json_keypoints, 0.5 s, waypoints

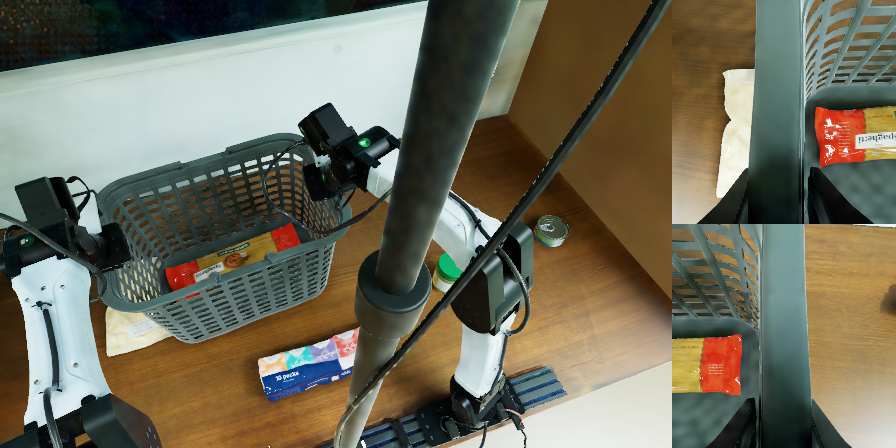R 437 -102 258, 59 4 -81, 7 -100 0, 24. L 396 313 257, 57 5 -82, 10 -99 1, 26. Camera -110 53 886, 57 -18 -80, -31 -95 0
{"right": {"points": [366.4, -107.5, 355.5, 435.0, -80.1, 258.4, 438.3, -124.3, 258.4]}, "left": {"points": [328.3, 307.1, 356.0, 398.9, 290.3, 257.7, 394.1, 336.1, 257.2]}}

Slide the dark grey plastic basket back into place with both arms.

{"right": {"points": [354.1, -159.4, 366.9, 424.8, -138.9, 270.2, 426.0, -177.1, 270.5]}, "left": {"points": [336.7, 254.5, 367.7, 408.7, 237.9, 271.1, 407.1, 277.5, 271.3]}}
